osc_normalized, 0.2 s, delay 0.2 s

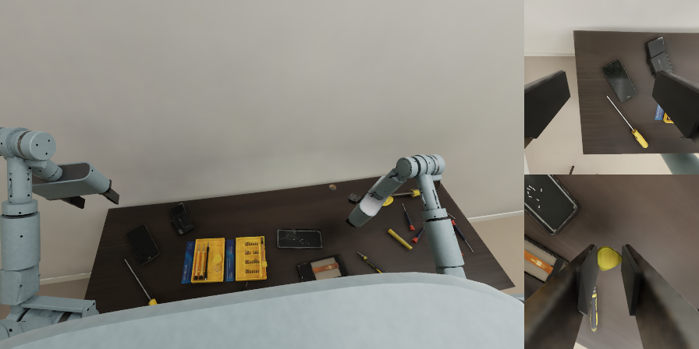R 379 -369 104, 10 10 -99, 63 -78 -2, 23. L 469 402 257, 21 -1 -98, 0 -100 1, 88. Base. Head -9 52. Camera 25 -11 864, 61 -8 -79, -14 -99 0

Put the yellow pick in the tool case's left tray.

[-0.012, 0.249, 0.166, 0.035, -0.065, 0.126, 0.55, 0.000, 0.000, 0.000, 0.000, 0.000, 0.000, -0.98, 0.000, 0.000, 0.000, 0.000, 0.000]
